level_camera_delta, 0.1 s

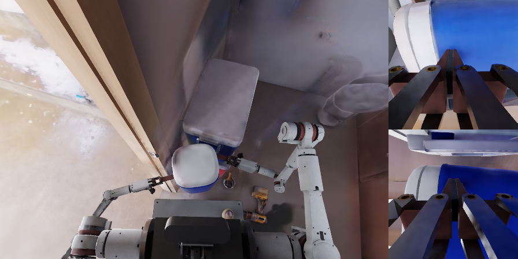R 114 1003 357, -94 -1 33, 0 100 3, 0. L -135 1007 249, 96 0 27, -2 100 9, 0. Camera 1716, -2 89 46, 100 2 0

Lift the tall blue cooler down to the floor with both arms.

R495504497500500500500 L501504502499500502500
